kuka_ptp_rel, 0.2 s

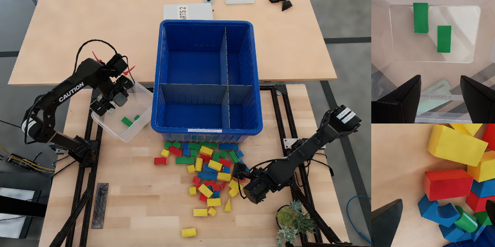R joints 36 86 47 -48 21 -38, -90 -228 62, 26 24 -94, 25 92 30, 80. L joints 54 83 72 -77 0 93, 202 313 175, 4 -3 -100, -77 63 -5, 39. Camera -304 22 1037, 42 0 -91, -2 -100 -1

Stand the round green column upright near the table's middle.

R: PTP_REL {A1 -3.03, A2 0.94, A3 0.60, A4 0.82, A5 0.95, A6 -9.84}
L: GRIP(38.6)
